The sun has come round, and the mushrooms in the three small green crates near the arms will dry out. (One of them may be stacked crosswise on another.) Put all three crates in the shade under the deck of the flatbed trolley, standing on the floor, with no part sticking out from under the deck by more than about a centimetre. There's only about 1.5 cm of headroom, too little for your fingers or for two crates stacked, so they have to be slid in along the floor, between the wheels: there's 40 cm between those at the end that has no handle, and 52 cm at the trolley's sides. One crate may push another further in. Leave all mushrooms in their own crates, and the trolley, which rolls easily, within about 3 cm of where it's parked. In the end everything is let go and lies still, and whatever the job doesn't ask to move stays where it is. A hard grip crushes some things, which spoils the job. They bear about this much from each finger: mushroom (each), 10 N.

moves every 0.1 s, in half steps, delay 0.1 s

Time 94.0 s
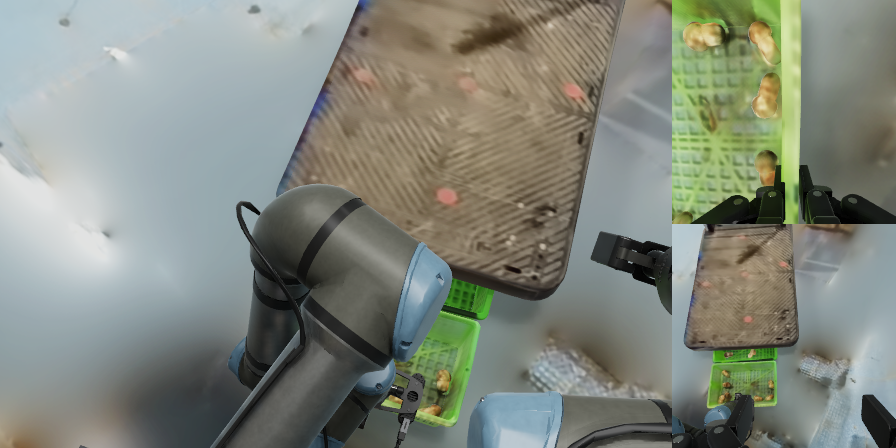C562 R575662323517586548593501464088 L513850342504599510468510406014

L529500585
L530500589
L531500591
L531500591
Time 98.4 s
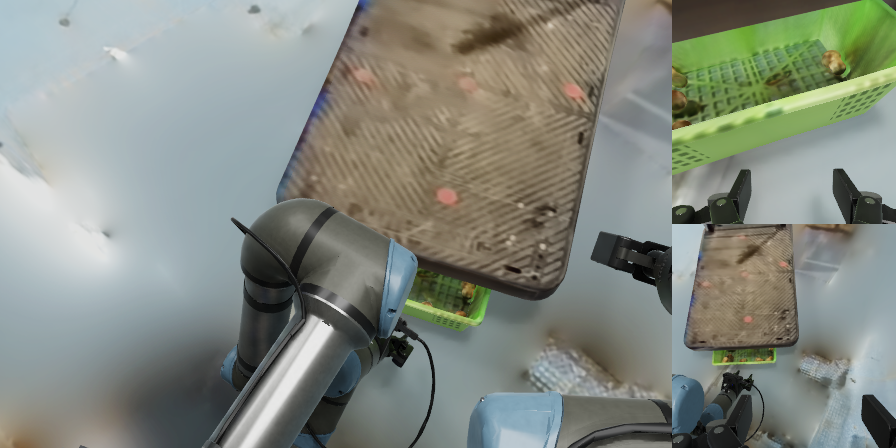C562 R575662323517586548593501464088 L526855379537573557583502444069

L504536524523456486500
L511522541514474492500
L516514552509484495500
L519504561501494498500
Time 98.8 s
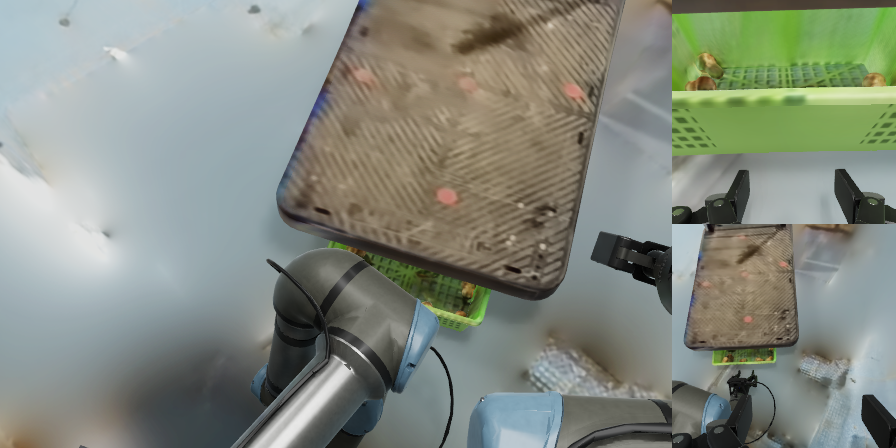C562 R575662323517586548593501464088 L527862384526562574594500466070

L519502561
L519500561
L522496565
L522496567
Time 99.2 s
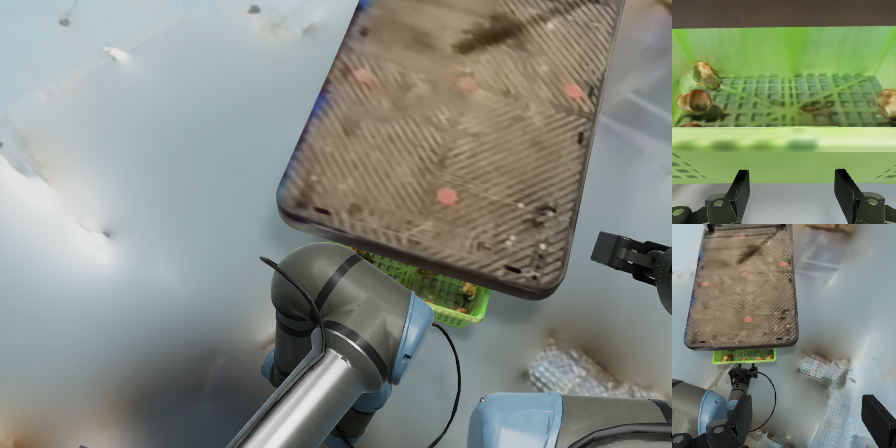C562 R575662323517586548593501464088 L531863394525562574595500468070

L522496567
L522496565
L520494565
L517494555
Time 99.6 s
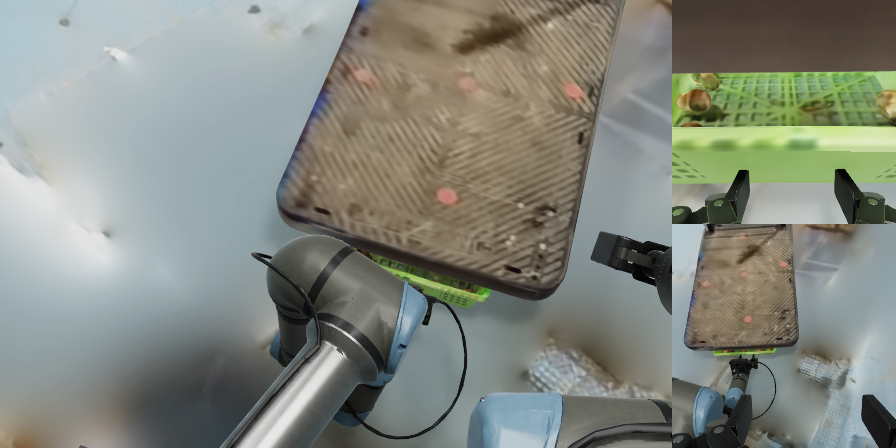C562 R575662323517586548593501464088 L535863406525562574595500468070

L514494546
L507496525
L504496514
L499498502
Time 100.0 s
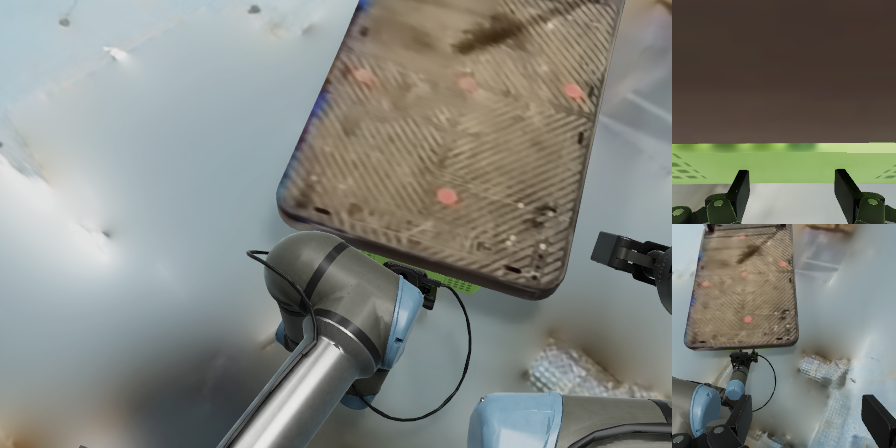C562 R575662323517586548593501464088 L537862412525562574595500468070

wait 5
L495494491
L492488477
L483476445
L476464419
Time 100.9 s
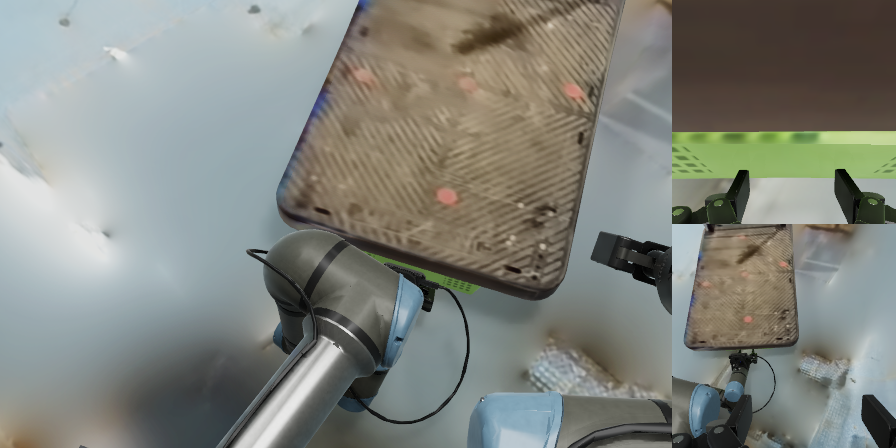C562 R575662323517586548593501464088 L535861410525562574595500468070

L467444391
L462428380
L466422389500500500518
L471424408500500500518
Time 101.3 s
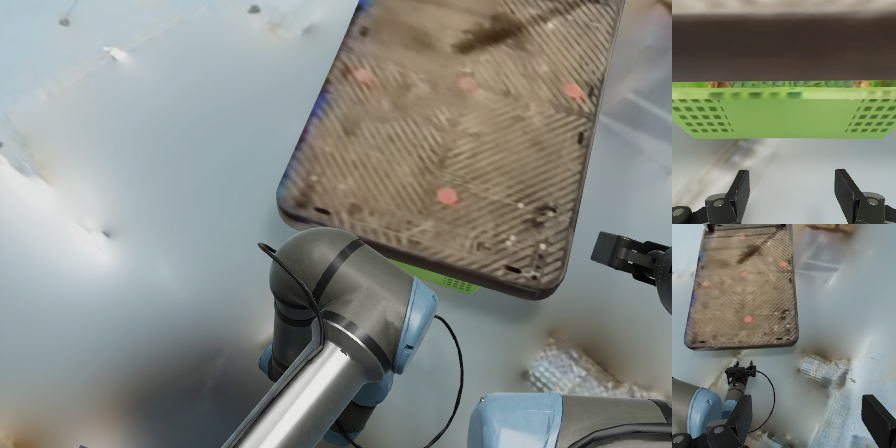C562 R575662323517586548593501464088 L529851391525562574595500468071

L482444441500500500517
L487462460
L496484485
L500494492
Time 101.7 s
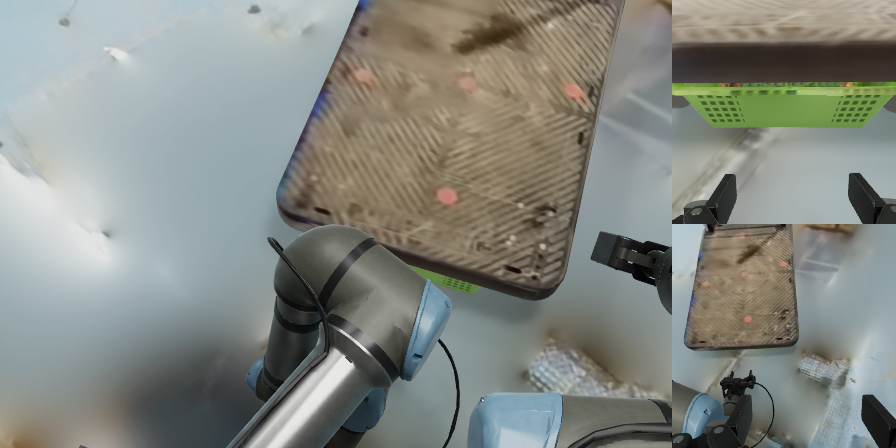C562 R575662323517586548593501464088 L525841380525562574595500468088

hold
hold
hold
hold
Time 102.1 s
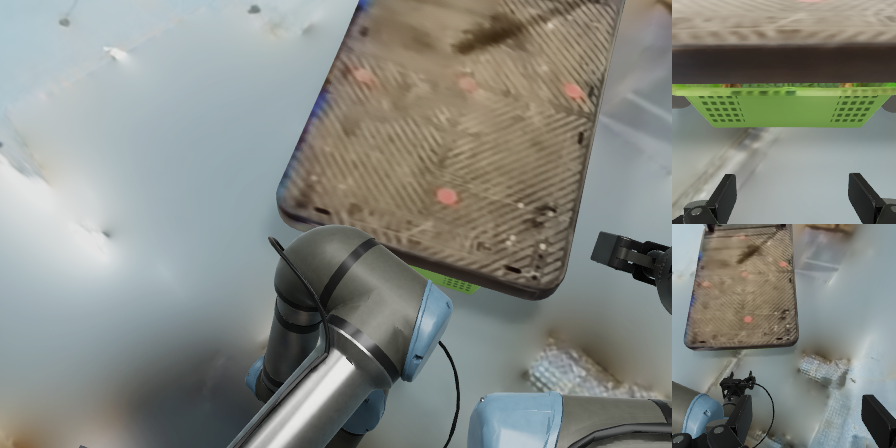C562 R575662323517586548593501464088 L525841380525562574595500468088

hold
hold
hold
hold
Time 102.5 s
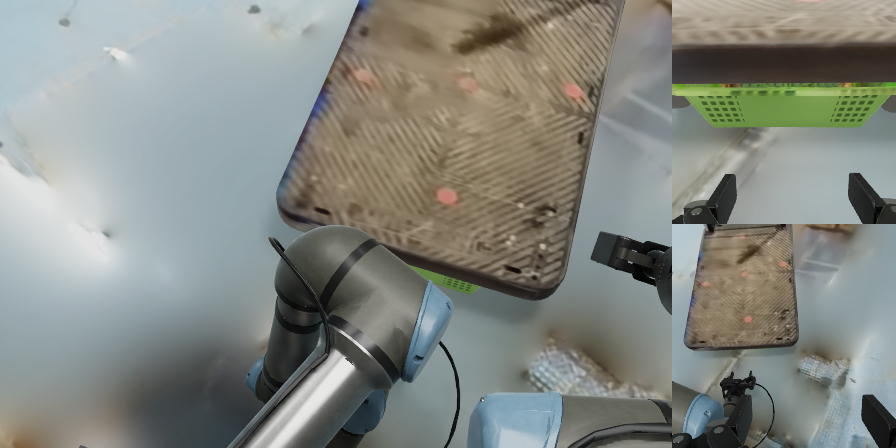C562 R575662323517586548593501464088 L526841379525562574595500468088

hold
hold
hold
hold
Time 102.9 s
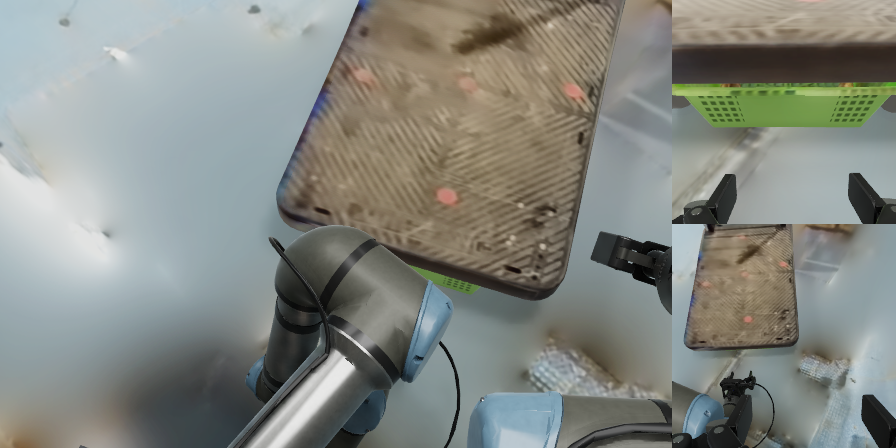C562 R575662323517586548593501464088 L526841379525562574595500468088

done
